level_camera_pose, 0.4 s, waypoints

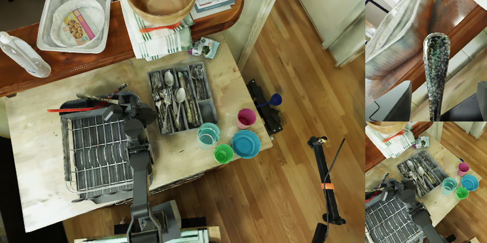R -196 859 339, -34 18 92, 70 70 12, 40. Camera 1086, 0 96 29, 100 0 0
R451715335466518592570570512040

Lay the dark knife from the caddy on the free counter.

R445718346461519590570570515039
